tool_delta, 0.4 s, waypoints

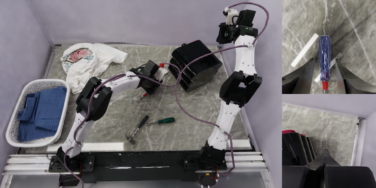R 434 647 728, -12 60 79, 98 -6 19, 0. L 77 839 521, 43 82 37, 65 0 -76, 41. Camera 860, 2 86 50, 100 -2 0

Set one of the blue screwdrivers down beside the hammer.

R503501498499500499500 L499500502500500500490
